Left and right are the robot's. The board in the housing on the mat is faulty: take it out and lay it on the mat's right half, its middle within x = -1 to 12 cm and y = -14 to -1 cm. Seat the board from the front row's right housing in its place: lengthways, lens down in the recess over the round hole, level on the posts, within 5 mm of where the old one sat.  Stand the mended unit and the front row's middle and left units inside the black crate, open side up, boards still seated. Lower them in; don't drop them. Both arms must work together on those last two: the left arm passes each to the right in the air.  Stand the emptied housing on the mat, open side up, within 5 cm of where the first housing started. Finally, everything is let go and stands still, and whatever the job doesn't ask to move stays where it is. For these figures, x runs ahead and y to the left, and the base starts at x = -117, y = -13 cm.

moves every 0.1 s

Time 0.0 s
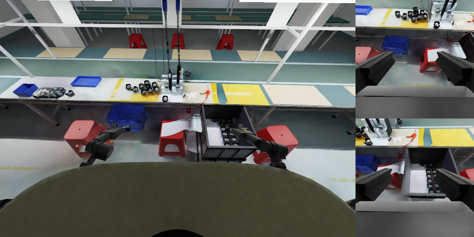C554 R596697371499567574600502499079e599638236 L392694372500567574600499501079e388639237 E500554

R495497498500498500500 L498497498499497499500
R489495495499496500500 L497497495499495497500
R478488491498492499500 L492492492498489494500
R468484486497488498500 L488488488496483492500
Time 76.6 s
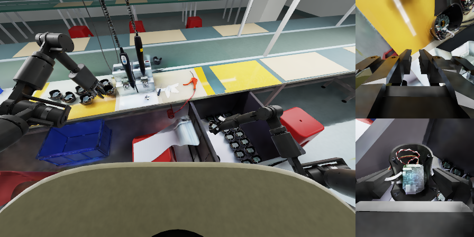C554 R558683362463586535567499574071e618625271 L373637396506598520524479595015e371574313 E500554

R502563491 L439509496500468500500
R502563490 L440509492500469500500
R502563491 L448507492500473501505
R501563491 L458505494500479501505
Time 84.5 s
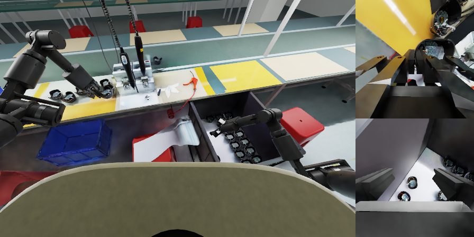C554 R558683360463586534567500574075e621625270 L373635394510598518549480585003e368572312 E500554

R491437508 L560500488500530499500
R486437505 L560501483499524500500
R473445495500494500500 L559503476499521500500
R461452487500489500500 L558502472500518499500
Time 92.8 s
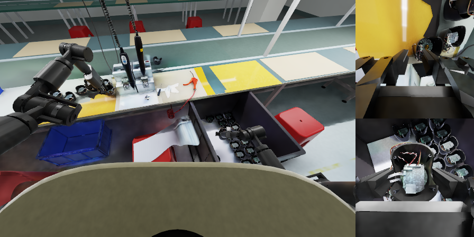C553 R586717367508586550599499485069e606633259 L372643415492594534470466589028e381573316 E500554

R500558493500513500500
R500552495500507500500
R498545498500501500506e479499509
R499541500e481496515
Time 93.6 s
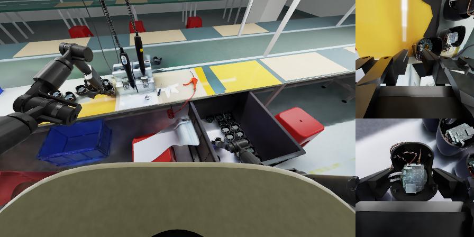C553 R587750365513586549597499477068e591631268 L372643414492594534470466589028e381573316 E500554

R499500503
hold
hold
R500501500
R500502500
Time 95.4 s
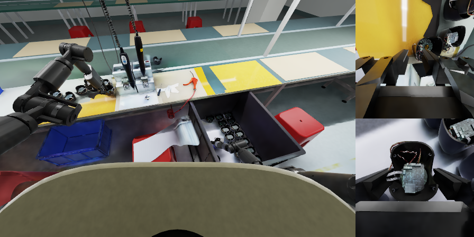C553 R587752365512586549597499477074e589629271 L372643415492594534470466589028e381573316 E500554

hold
hold
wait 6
R500500499 L499505502501501500500
R500499499 L498510505502501500500
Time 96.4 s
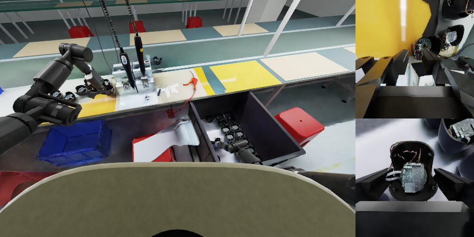C553 R586752365512586549597499476075e589630271 L372644416492593535471464589028e381574316 E500554

R500498499 L496513506502501501500
R500497498 L496514506503502501500
R499496497 L498514505
R499495496 L499515503501500500500
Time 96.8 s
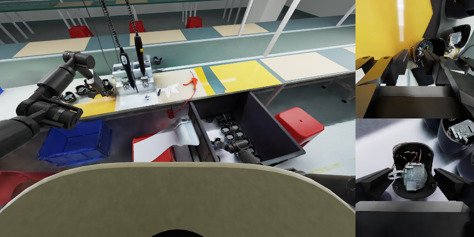C553 R586750364512586549597500476075e590631268 L370650418492592538472461588028e380577315 E500554

R499493495 L499512502502500500500
R499492494 L499511502
R499491494 L500506501500500500495
R498490493 L500501500500500500495
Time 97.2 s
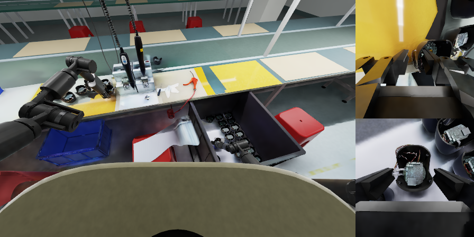C553 R586746362512586549597500476075e592633262 L370654418492592539472460588026e380579314 E500554

R498490493 L500500500500500500495
R498490492 L500500500500500500495
R499491493 L500500500500500500495
R498492495 L500501500500500501495
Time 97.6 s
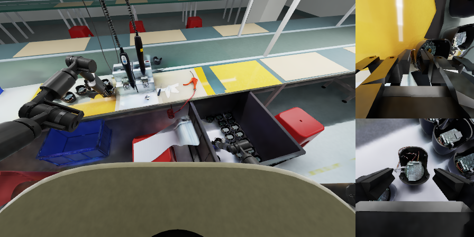C553 R585742360512586549597500476075e593634257 L370654418492592539472460587018e380579314 E500554

R499496497 L500500500500500500495
L500500500500500500495
L500500500500500500495
L500500500500500500495
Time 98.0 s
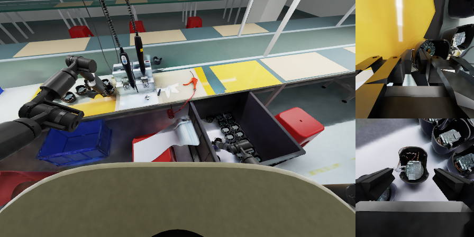C553 R585742359513586549597500476075e594635256 L370654418492592539472460587012e380579314 E500554

L500500500500500500495
L500500500500500500495
L500500500500500500495
L500500500500500500496
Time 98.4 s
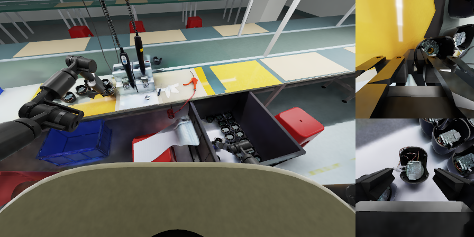C553 R585742359512586549597500476075e594635256 L370654418492592539472460587005e380579314 E500554

R500495501500499500500 L500494500
R499489501500497500500 L500488500500500500506
R499475504500495500500 L502479494499501500500
R500465506500493500500 L503473487498503500500
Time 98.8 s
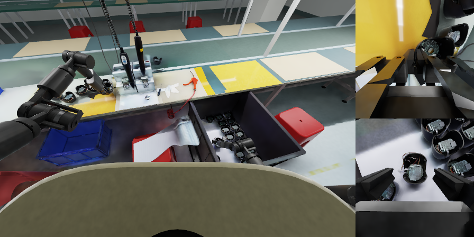C553 R585734360509586550598500482075e599635255 L371647417492592539474461588005e379580313 E500554

R500453508500491500500 L507484466495506499500
R500444510500489500500 L512494449493509498500
R500442510500488500500 L526502448493509498500
R500440511500488500500 L539503455494507499500
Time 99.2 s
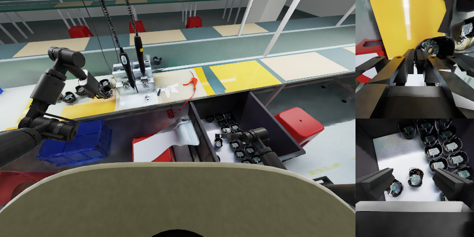C554 R584710365501586551600500499075e612632257 L379643397498595531483469594005e375590308 E500554

R500439511500488500500 L553504472496504499500
R500439511500488500500e521487521 L560504487
R500439511500488500500e518485524 L558503493e538512502
R499439512500488500500 L552504494e537510501
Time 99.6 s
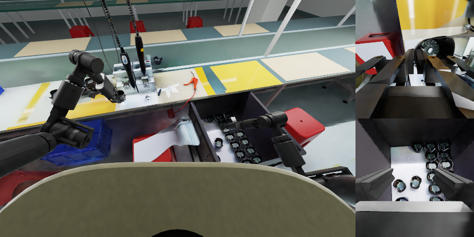C554 R583683369491587549598500519075e621626266 L403644391500596529485472595005e386596308 E500554

R499439512500488500500 L537511496
R499440511501488500500 L522517497
R499449510501490500500 L509518498
R500457509500492500500 L502516500
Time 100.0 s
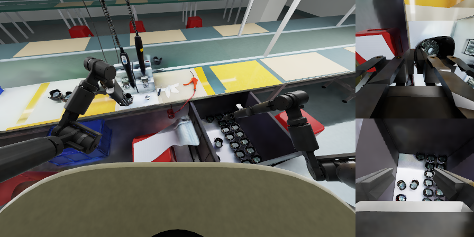C554 R583662373484586548594499534075e627618277 L412650390500596529486472595005e392600307 E500554

R500471505500495500500 L500508500
R500482504500497500500
R500492502
R500498501
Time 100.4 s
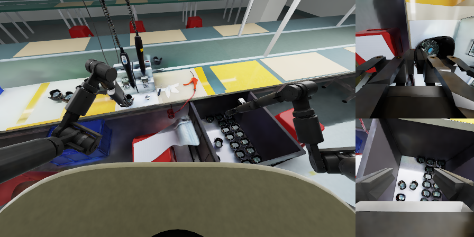C554 R582652375481586547592499539075e628613282 L412652390500596528486472595005e392601306 E500554

hold
hold
L500502500
L500503500
L500503500
